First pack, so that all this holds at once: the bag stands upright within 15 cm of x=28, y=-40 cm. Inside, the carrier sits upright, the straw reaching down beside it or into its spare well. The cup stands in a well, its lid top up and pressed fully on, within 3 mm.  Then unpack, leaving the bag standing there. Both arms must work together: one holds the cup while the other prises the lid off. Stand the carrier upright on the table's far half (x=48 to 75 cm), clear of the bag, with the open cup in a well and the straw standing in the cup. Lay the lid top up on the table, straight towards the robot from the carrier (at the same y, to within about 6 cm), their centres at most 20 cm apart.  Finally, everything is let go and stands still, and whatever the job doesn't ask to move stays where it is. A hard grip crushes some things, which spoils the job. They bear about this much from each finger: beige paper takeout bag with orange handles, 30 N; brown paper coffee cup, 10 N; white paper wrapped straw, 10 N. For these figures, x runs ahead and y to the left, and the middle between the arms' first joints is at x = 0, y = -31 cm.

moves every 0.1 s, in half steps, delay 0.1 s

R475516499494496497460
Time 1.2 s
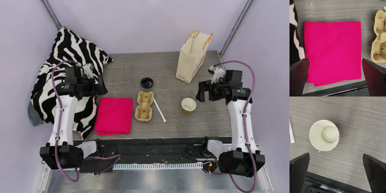C560 R574686356472575561595513528088 L433684362524575561597475493088

R448530499489492497460
R426546499485490495460
R423552505483496493476
R430552512485502489481
R433546518488506489491
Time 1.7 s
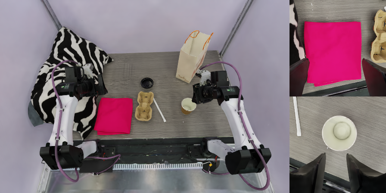C560 R562693354469581550592513538031 L433684362524575561597475493088

R431544519489508488500
R430542518491510487500
R427542515491510487500
R424538515492508488500
R424532517493508490500
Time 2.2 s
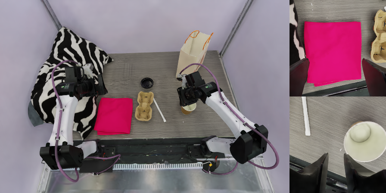C560 R546704353474589537591509541026 L433684362524575561597475493088

R421524520495508491500
R417522524498508491500
R417526524498508491500
R422528522498508491500
R444518521500508494500
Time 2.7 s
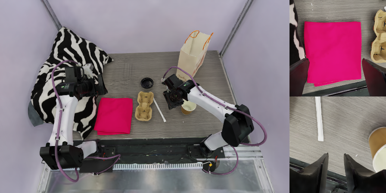C560 R531713352483595527590505542026 L433684362524575561597475493088

R455516522502508496500
R464512519503508497500
R464514519503506497500
R465516515503504497500
R469512517503504497500
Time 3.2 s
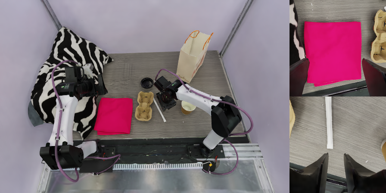C560 R524719352487597522591502541026 L433684362524575561597475493088

R474506518504504499500
R475502520504504499500
R478502517504504499500
R477504516
R480504513
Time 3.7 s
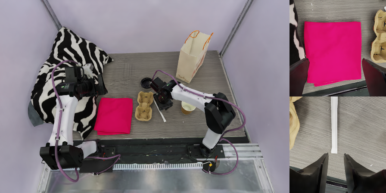C560 R521722353490597520591501542026 L433684362524575561597475493088

R482500513504504499500
R486496515506504500500
R488492516506504500500
R491492514506504500500
R491492514506504500500
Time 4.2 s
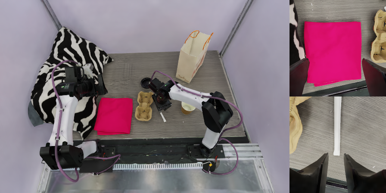C560 R519724353490598519591501541026 L433684362524575561597475493088

R492492512506504500500
R494494511
R497496506
hold
hold
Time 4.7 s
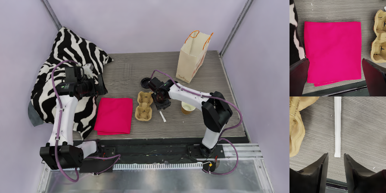C560 R518723354490597522592500540026 L433684362524575561597475493088

hold
R504526496
R507548493
R509558492
R512564486
R507556493
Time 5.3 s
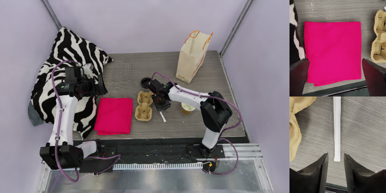C560 R519727354490597522592500540026 L433684362524575561597475493088

R504548496
R506544495
R506538495
R507534493
R509530492
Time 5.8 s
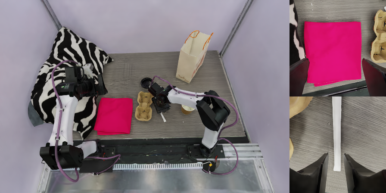C560 R519734354490597523592500540026 L433684362524575561597475493088

R510530491
R512530489
R510526491
R512524489
R512522489
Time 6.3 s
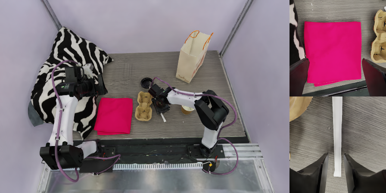C560 R518737354489597523592501540026 L433684362524575561597475493088

R512520489
R513518488
R513516488
R513514488
R513514488
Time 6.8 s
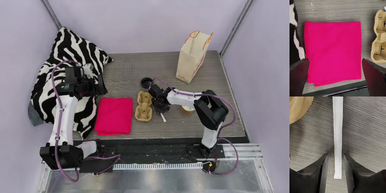C560 R518737354489597524592501539026 L433684362524575561597475493088

R512512489
R507506493
R507506493
R507506493
R507506493
R507508493
R507508493
R507508493
R507506493
R507506493
R507506493
R507506493499498499494
R507506493499498499494
R506506495499498499488
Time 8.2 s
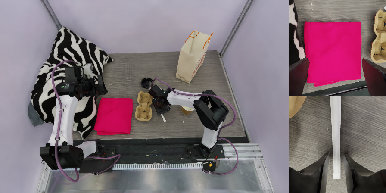C560 R519738354490597523592500539023 L433684362524575561597475493088

R505506493497498500488
R503506492497498500490
R503506492496498501494
R502506490
R502506490
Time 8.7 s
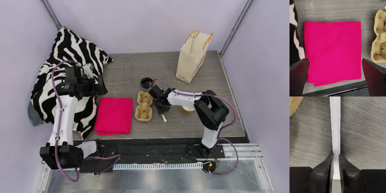C560 R520738354491596525592499539009 L433684362524575561597475493088

R502506490
R502506490
R502506490
R503506492
R502506490
R503506492
R502506490
R503506492
R502506490
R502506490
R502506490
R502506490
R503506492
R503506492
R503506492
R511494485
R518482478
R542474462494492500500
R562466449493486498500
R573464437496476498500
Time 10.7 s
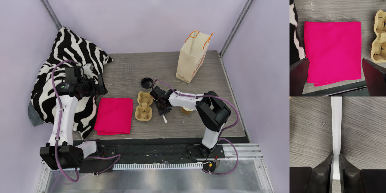C560 R522738351490597524591500541009 L433684362524575561597475493088

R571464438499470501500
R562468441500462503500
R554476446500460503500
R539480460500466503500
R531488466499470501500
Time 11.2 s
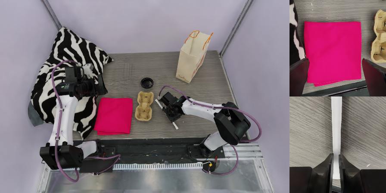C560 R535735339487597520583500555009 L433684362524575561597475493088

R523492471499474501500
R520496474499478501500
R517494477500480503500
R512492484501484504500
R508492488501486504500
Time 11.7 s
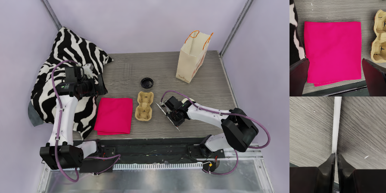C560 R540736333485597518576499565004 L433684362524575561597475493088

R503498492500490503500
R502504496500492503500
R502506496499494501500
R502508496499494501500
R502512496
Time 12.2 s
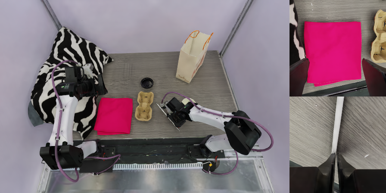C560 R541736332484597519574499568004 L433684362524575561597475493088

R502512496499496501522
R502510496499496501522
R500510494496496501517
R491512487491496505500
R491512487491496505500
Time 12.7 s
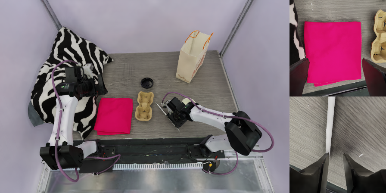C560 R542736334486597522573496568025 L433684362524575561597475493088

R491512487491496505500
R491512487491496505500
R491512487491496505500
R491512487491498505500
R491512487491498505500
R491512487491498505500
R491512487491496505500
R491512487491496505500
R491512487491496505500
R489512485491498505500
R491512487491498505500
R491512487491498505500
R491512487491496505500
R491512487491496505500
R491512487491496505500
R495496491491498505500
R499482496491498505500
R497460494491496505500
R495440494491496505500
R478416523494500503505
R459400556500504500505
R448412579501508501500
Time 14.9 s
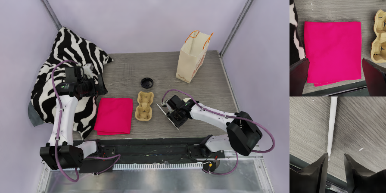C560 R541731334485597518573499568028 L433684362524575561597475493088

R452442581500508500500
R468466569497510497500
R469472571499510499500
R462468580503512500500
R460468584504512502500
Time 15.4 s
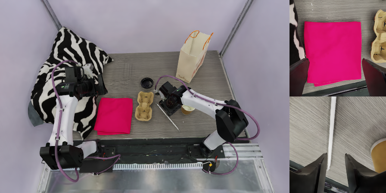C560 R531724349485597519575499566030 L433684362524575561597475493088

R461470589504514502500
R464472589504514502500
R467472586504514502500
R469474588506514500500
R469474588506516500500
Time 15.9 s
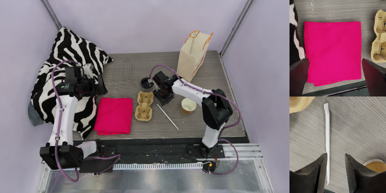C560 R523722364486597521579498562030 L433684362524575561597475493088

R470474586504516502500
R473476589506518503500
R476476589507518505500
R479478587508518503500
R477478588510518505500
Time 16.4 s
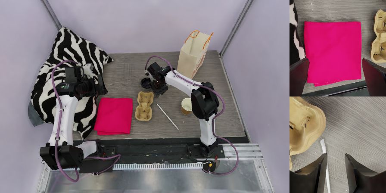C560 R515722381486596525583498556030 L433684362524575561597475493088

R476480589510520505500
R477478588511520506500
R477480591514520506500
R480482588515520508500
R481482587515520508500
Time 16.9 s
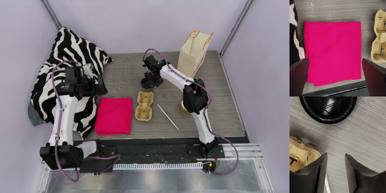C560 R508723397485593532587497549030 L433684362524575561597475493088

R490480566512516508500
R493480558511514506500
R495478548511512506500
R492476551512512508500
R493478546512512508500
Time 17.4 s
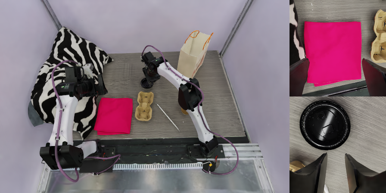C560 R504724407484591539590498543030 L433684362524575561597475493088

R498480542511512506500
R498478542511510506500
R498474542512510508500
R496474541512510508500
R498474540511510506500
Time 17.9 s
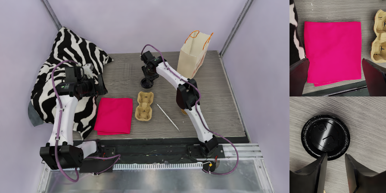C560 R503725411483590541591499541030 L433684362524575561597475493088

R496474541512510508500
R501474534511508506500
R507476523507508505500
R506474522507506505500
R506474522507506505500
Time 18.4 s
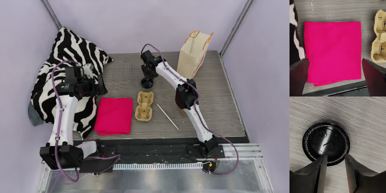C560 R501725413483589543592499539030 L433684362524575561597475493088

R506474522507506505500
R506476519506506503500
R505484512
R504496502
R502506493
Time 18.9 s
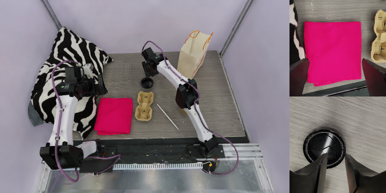C560 R502721417482586548593500536030 L433684362524575561597475493088

R502510490
R500508492
R499508493
R499506496
R499506496
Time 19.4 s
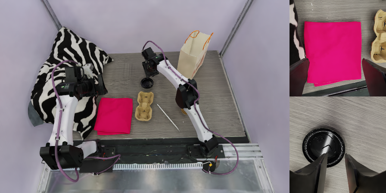C560 R502721417482587547593500536030 L433684362524575561597475493088

R499506496
R499506499
hold
hold
hold
R499496501
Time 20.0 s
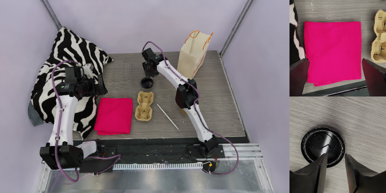C560 R503722416483587546593500536030 L433684362524575561597475493088

R499496501
R499496501
R500496500
R500496500
R499496501
R513516496492498497500
R526534493483498493500
R527540491481498493500
R525546491482498495500
R520540493487498498500
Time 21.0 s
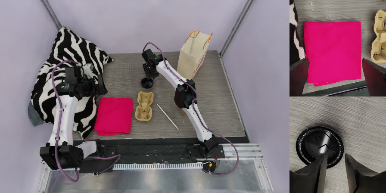C560 R504727416486590541594499535030 L433684362524575561597475493088

R512528495493496501500
R504526496496496501500
R499514501
R494504511504496504500
R495498512505496506500
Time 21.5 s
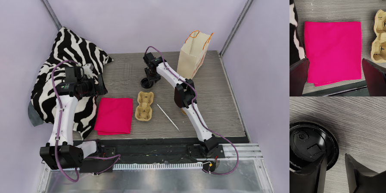C560 R507735413489593534594498535030 L433684362524575561597475493088

R495498512505496506500
R497506511505496506500
R495500510503496506500
R495494512505496506500
R495494512505496506500
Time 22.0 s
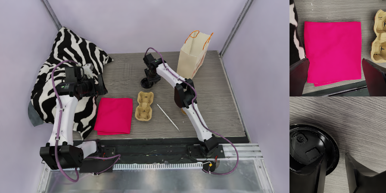C560 R507737413489593535594498535030 L433684362524575561597475493088

R497494511505496506500
R495496510504496504500
R497494508503496506500
R497494508503496506500
R497494508503496506500
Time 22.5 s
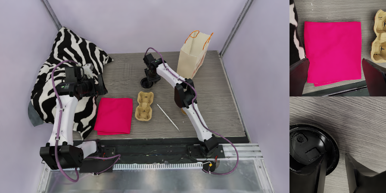C560 R507737414488593535594498535030 L433684362524575561597475493088

R498496507503496503500
R500496506
R500496503
R501496501
R501496501
